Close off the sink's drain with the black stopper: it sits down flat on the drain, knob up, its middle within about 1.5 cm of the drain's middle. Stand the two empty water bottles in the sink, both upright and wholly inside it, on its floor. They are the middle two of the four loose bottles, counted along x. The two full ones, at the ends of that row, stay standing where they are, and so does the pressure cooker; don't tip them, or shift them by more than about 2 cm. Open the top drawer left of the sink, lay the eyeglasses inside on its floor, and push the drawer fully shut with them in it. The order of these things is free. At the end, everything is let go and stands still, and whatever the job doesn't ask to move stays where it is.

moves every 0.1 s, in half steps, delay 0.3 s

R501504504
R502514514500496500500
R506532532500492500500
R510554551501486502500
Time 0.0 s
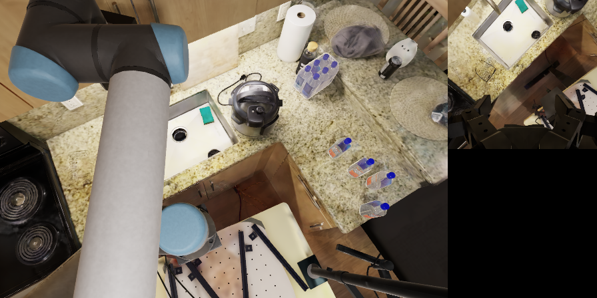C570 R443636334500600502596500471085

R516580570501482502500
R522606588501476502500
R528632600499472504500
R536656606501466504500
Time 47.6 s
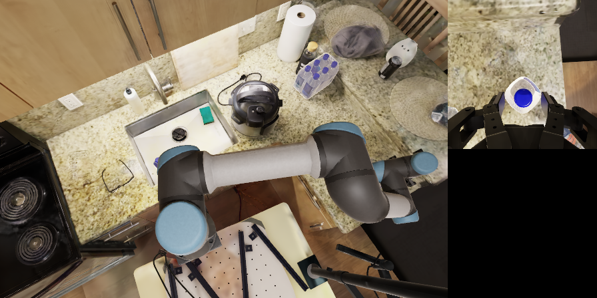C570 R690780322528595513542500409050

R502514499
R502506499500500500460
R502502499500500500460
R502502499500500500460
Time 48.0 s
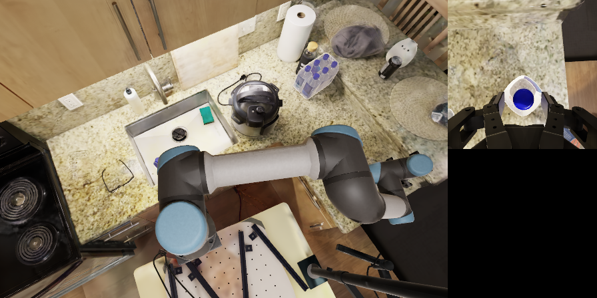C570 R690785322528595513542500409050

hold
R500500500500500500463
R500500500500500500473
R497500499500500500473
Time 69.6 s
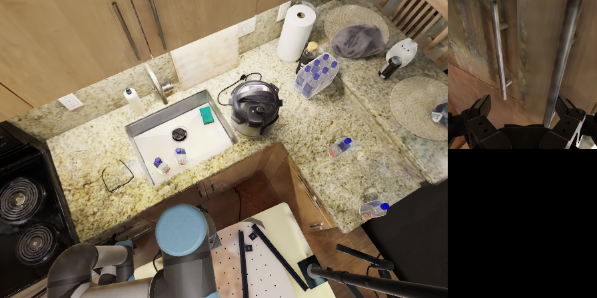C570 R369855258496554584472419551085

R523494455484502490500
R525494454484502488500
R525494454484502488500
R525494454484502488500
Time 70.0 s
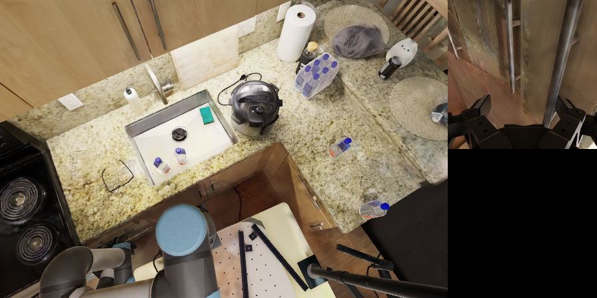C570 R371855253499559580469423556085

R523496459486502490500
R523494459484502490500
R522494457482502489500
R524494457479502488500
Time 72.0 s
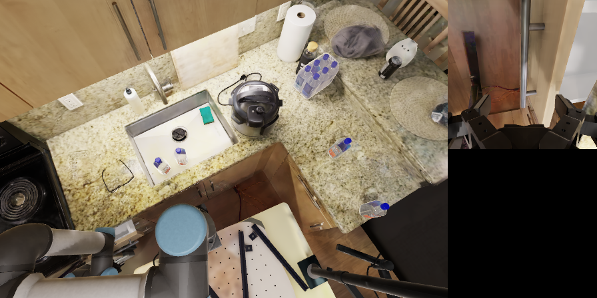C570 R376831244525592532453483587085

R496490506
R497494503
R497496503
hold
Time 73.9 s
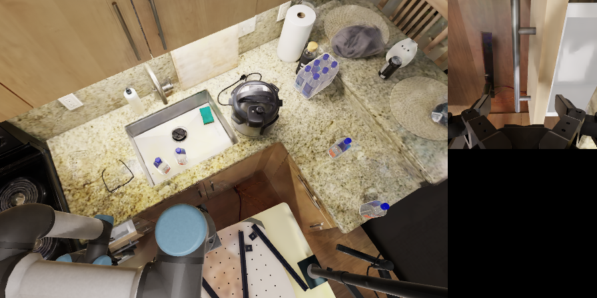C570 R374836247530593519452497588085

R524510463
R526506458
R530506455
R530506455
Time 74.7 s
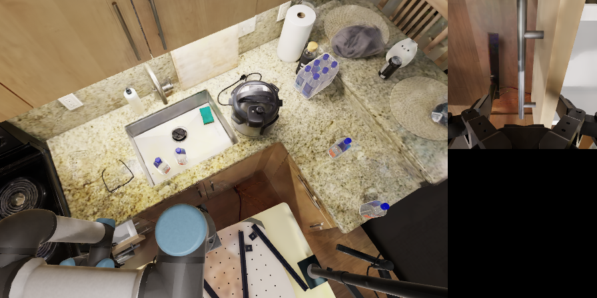C570 R378838240531594517452499588085

R533504452
R533504452
R532504454
R530504457
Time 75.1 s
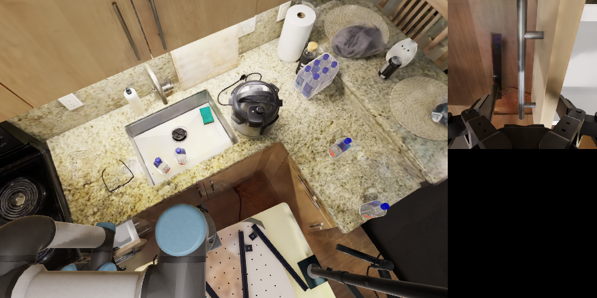C570 R380838235531594517452499588085

R532504456
R532504454
R532504454
R533504454
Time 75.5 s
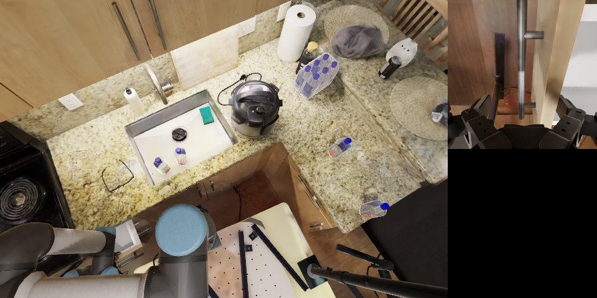C570 R383838230531594517452499588085

R533504454
R532504456
R532504456
R532504456
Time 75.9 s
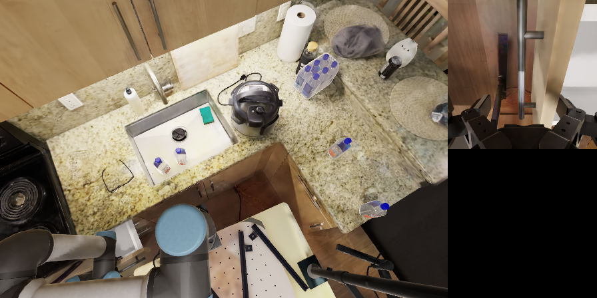C570 R385838225531594517452499588085

R532504454
R532504454
R532504454
R533504454
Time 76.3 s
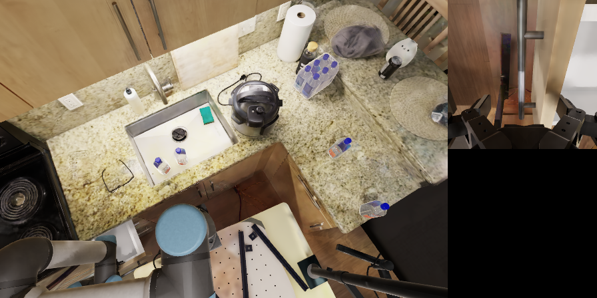C570 R389839219531594517452499588085

R530504457
R521480474
R512458492
R495420523
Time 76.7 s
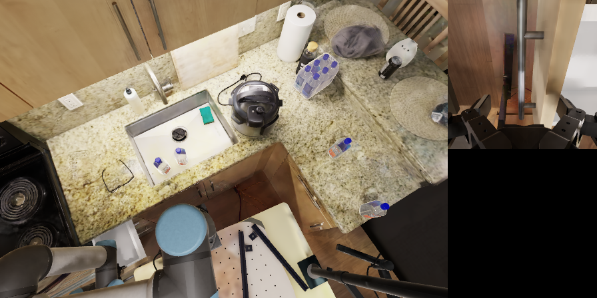C570 R391839214531594517452499588085

R479388547
R467364567
R459350582
R457348587
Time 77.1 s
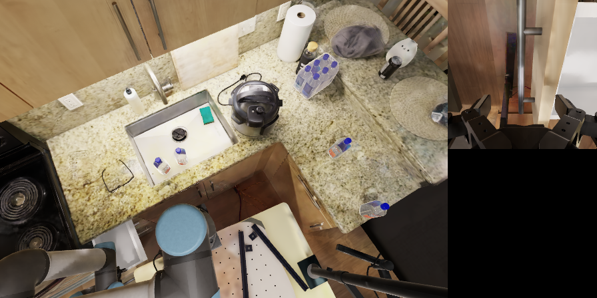C570 R392833214531594517452500588085

R455350588
R467388567
R479424545
R490458526
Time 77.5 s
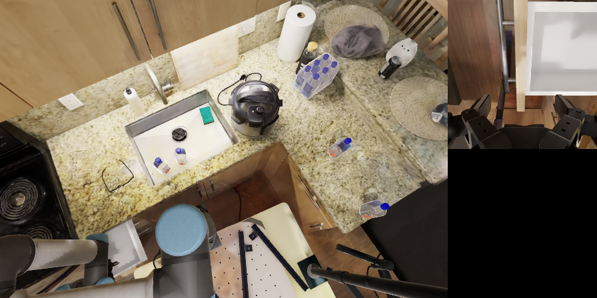C570 R387815224531594517452500588085

R494480513
R498490507
R499496503
hold
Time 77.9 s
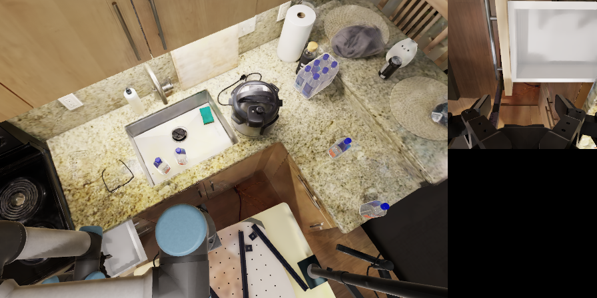C570 R384806229531594517452500588085

hold
hold
hold
R490504516
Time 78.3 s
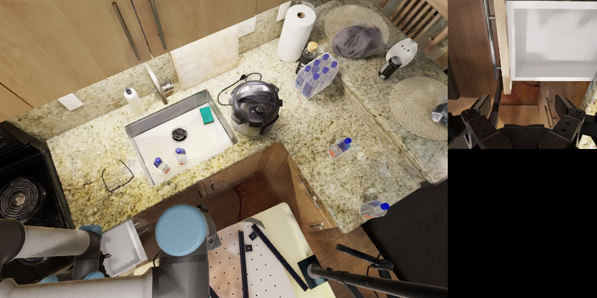C570 R384805229531593517452500588085

R463514562501500508500
R430524634502502518500
R402536718505504530500
R417532694504504526500
R421532757512506530500
R448524697509504522500
R460522754516506524500
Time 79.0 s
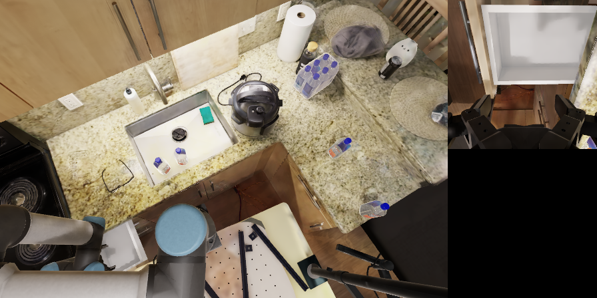C570 R375808246524596517453495588085

R484520797524508524500
R495514747521506520500
R520510765526508517500
R541506745527508512500
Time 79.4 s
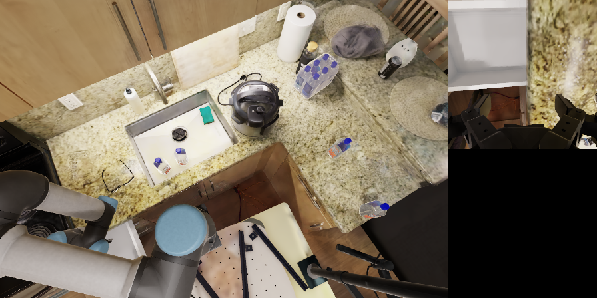C570 R368811274514597522456486589085

R545504706524508509500
R539502647517506507500
R527502590509504503500
R517502547505502503500
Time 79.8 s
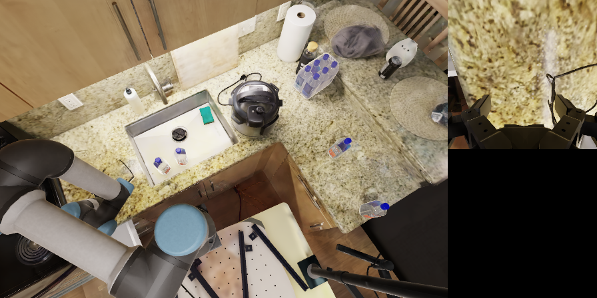C570 R370811305508594532460474588085

R509504520
R505504509
R503504503
R503504501
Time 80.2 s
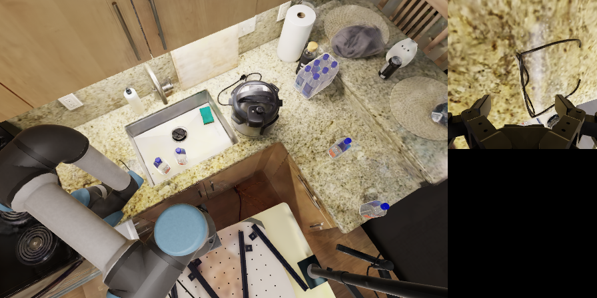C570 R373811316507593536462470587085

hold
hold
hold
hold
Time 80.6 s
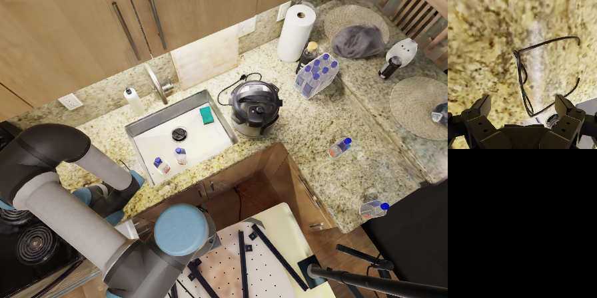C570 R374812317507593536462469587085

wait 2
R499510503500500500460
R501522508500500500460
R502532512500500500460
R503540516
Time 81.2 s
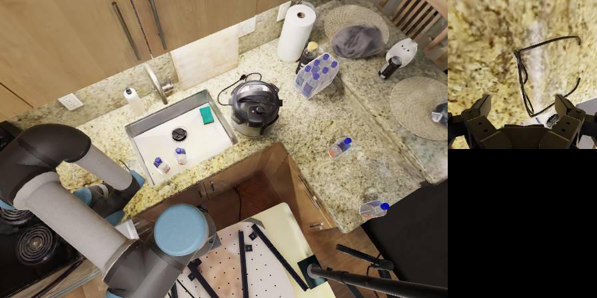C570 R374812317507593536462469587085

R504544518500502500470
R504546518500502500484
R504546518
R504546518
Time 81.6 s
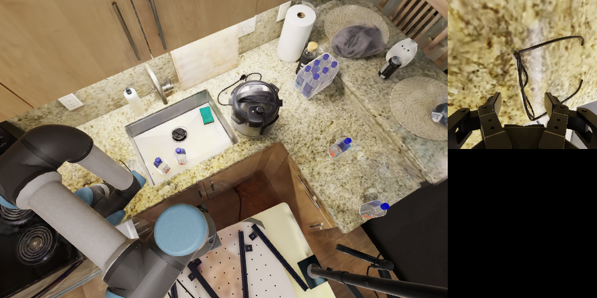C570 R374816318507593536462469587045

R502534514
R501524510
R502514506500500500460
R501508504500500500460
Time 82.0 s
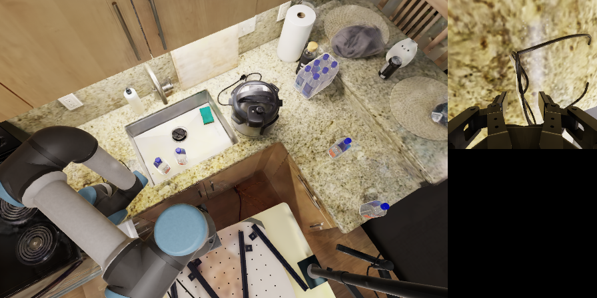C570 R374821320507593536463469588042

R503504501500500500460
hold
R501500502500500500470
R500500500500500500485
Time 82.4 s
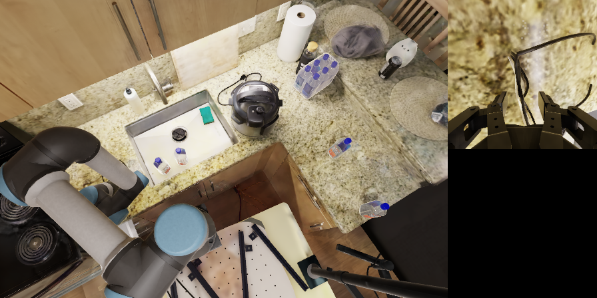C570 R374823321507593536463469588030

R500500500500500500490
R500500500500500500490
R500500500500500500490
hold
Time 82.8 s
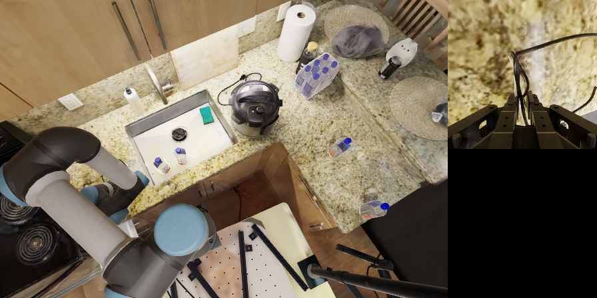C570 R374823321507593536463469588010

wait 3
R500476500
R500454500
R500422500500506500490
R498396501500510500490
R498412501500510500490
R500434500500508500490
R500460500
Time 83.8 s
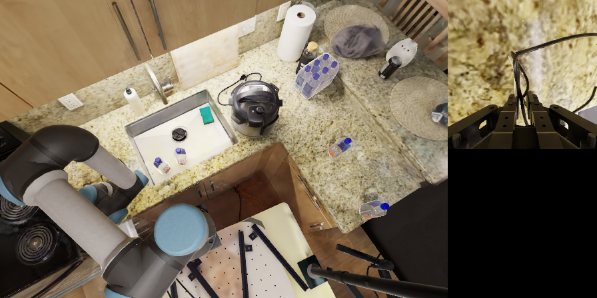C570 R375817321508593536464469588010

R499478498
R497488499
R497492499
R498494501
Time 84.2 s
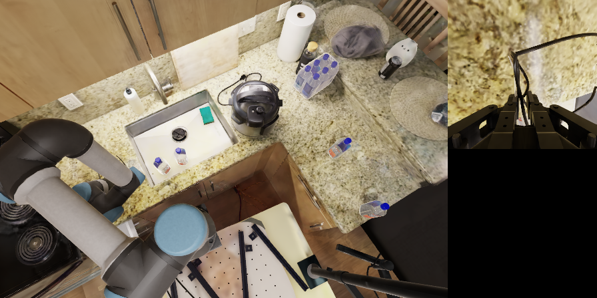C570 R375810321509593535467469589010

hold
hold
hold
hold
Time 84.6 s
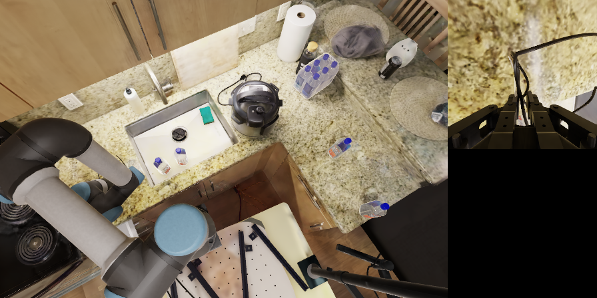C570 R374809321509593536467469589010

hold
R497504490
R486506463498500501490
R473512423496502501490
R461520372492502502490
R451526322490504503490
R452530278490506503490
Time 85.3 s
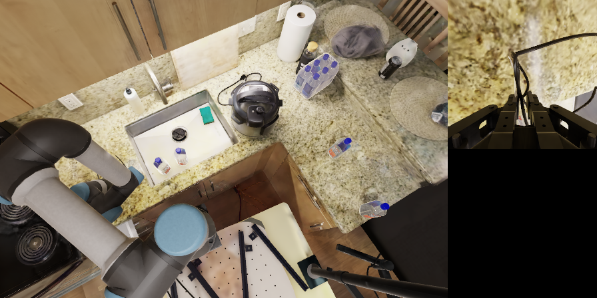C570 R373809319509593535467469589010

R462534243490508501490
R476526294492506501490
R492528278493508498490
R510528268495508497490
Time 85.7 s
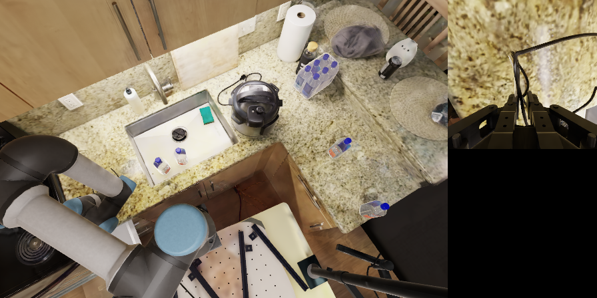C570 R368811300508594532469472591010

R527528250495508497490
R526522300497506497490
R542522302499506496490
R554520315501508496490
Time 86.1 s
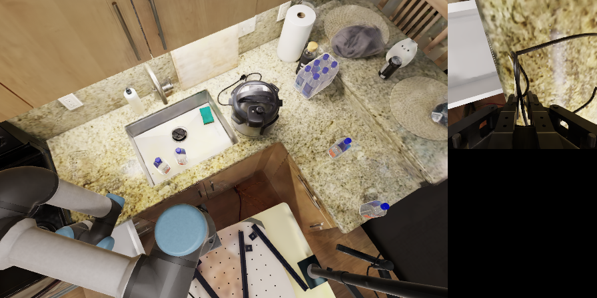C570 R367815269510595529472475593010

R561520323501508496490
R563516343503506495490
R552514380501506497490
R538510421
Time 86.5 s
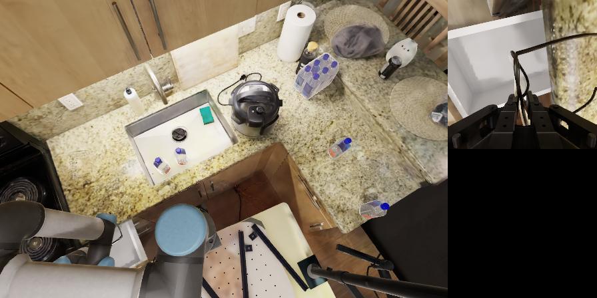C570 R372817245512595528474476593010

R523508453
R513506475
R506504487
R504504494
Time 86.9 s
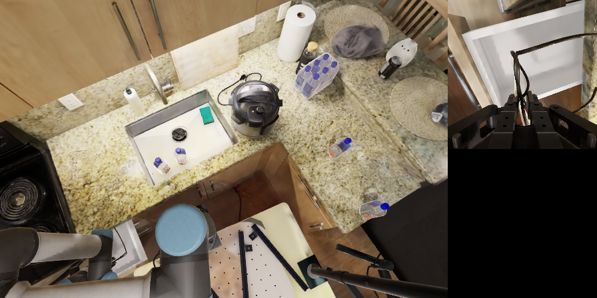C570 R377818232514595528475475594010

R503504497
R502504499
hold
hold
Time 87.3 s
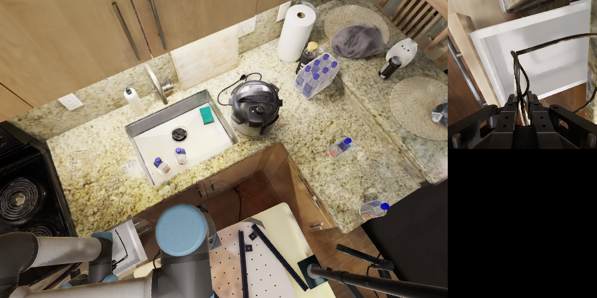C570 R378818230514595528476475594010

hold
hold
hold
hold
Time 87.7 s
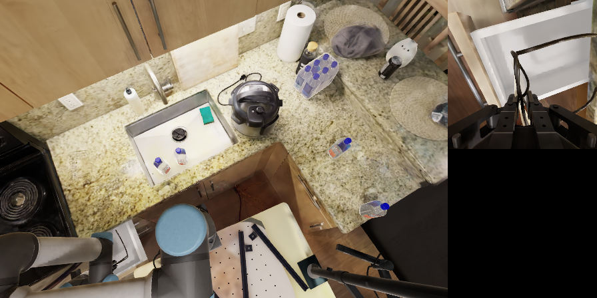C570 R378819230514595528476476594010

R500510500
R500522500
R500534500
R500542500
R498546501
R498548501
R498550501
R498550501
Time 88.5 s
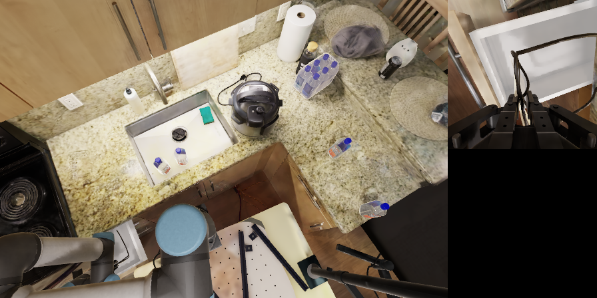C570 R379823230514595528476476594010

R500540500
R496538506
R493536511
R491538518
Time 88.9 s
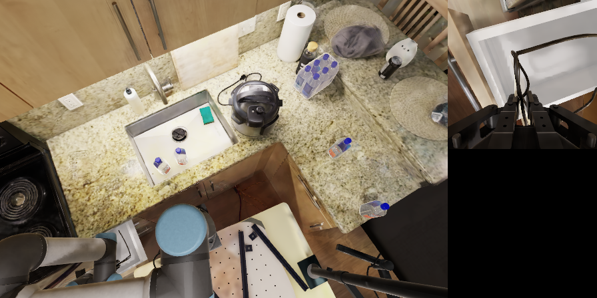C570 R378829230514595528476476594010

R488540521
R486542523
R486542523
R486542523
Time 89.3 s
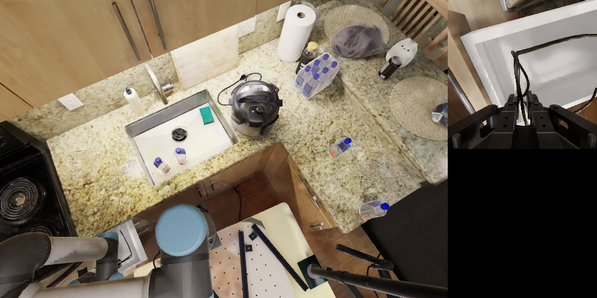C570 R378833231514595528476476594010

R488536521
R488536521
R488536523
R486538523
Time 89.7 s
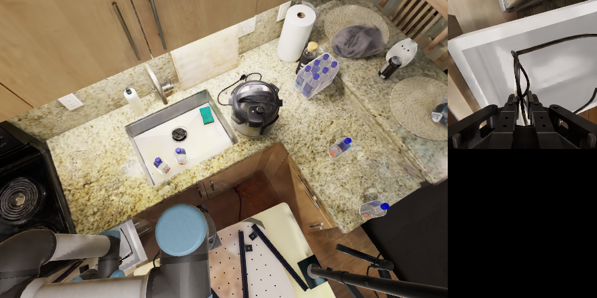C570 R377838234514595528476476594010

R486540523
R486542523
R487542525
R487542525
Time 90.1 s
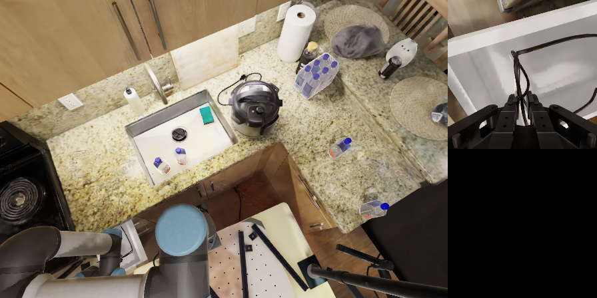C570 R375843236514595528476476594010

R488538523
R488538523
R488538523
R489540525
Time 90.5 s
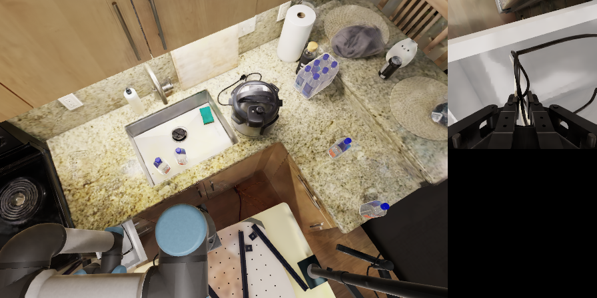C570 R373848239514595528476476594010

R490534520
R492524515499500498522
R495514510499500498522
R498506507499500498522
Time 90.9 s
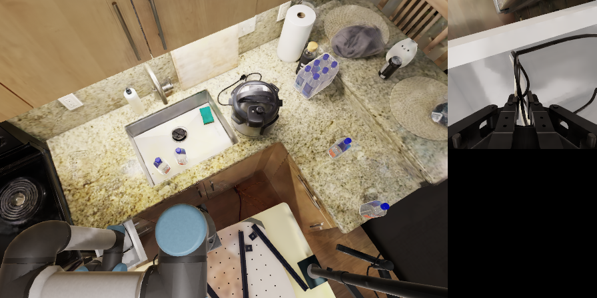C570 R372853242514595528476476594010

R499500504500500500522
R501498502500500500515
hold
R499472490
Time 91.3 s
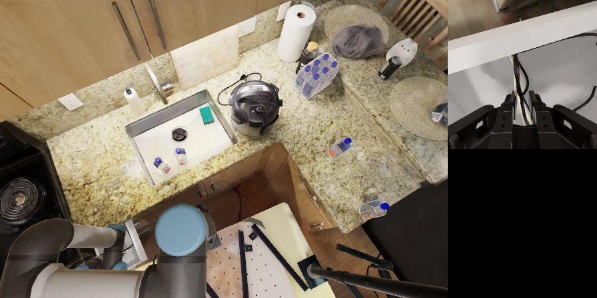C570 R371854243514595528476476594031

R496448482499498498500
R518420457497486490484
R538400435495474483484
R560390413491464478470
R578386402489458472470
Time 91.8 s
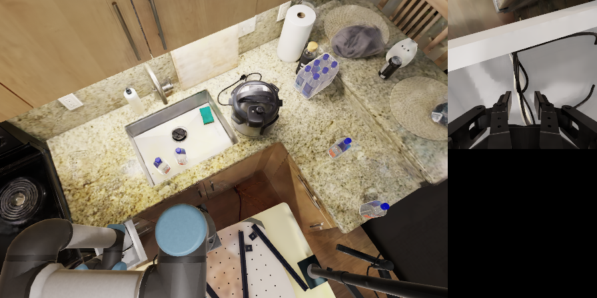C570 R372851242515595528475476594032

R582386388481464474479
R583386379477472474484
R562412405479484481495
R557416404478490484500
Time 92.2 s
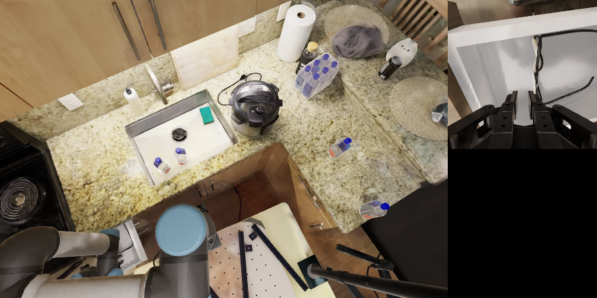C570 R379839232520594527460483590005

R555418405477496486500
R541436424482498489500
R530454444487498494499
R517470467492500496499
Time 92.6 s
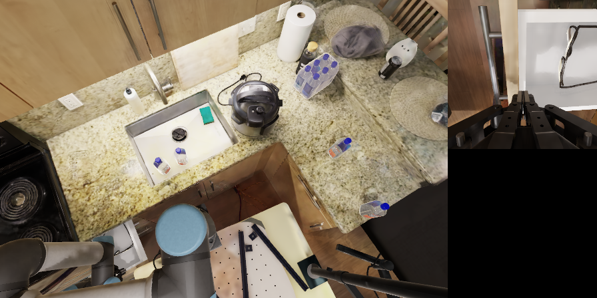C570 R387828220527594519453495588001

R509482482
R503490491
R500492494
R499494496
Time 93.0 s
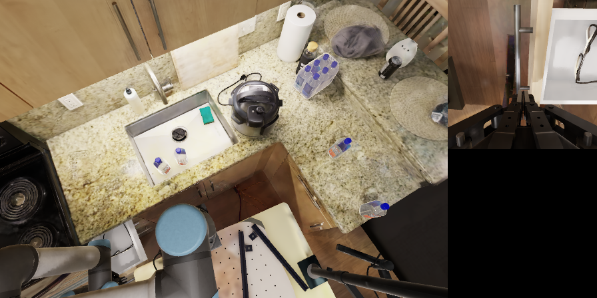C570 R390823213529594514452501588001

R499496498
hold
hold
hold
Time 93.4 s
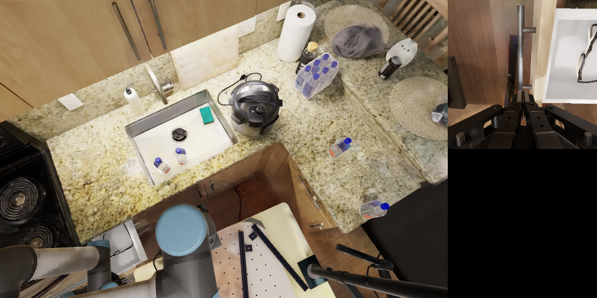C570 R391822213529595514453502588001

hold
R501514497
R504524494
R508536491
R511542488
R513546487
R512548486
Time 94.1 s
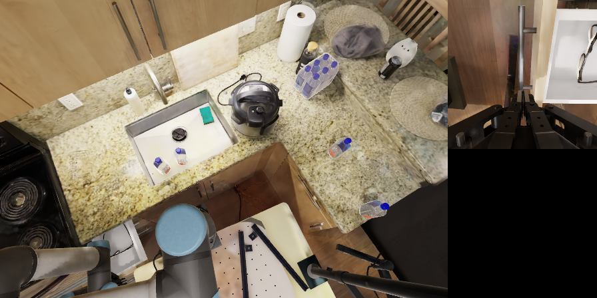C570 R391823212529595514452502588001

R512550486
R512550486
R512550486
R512550486
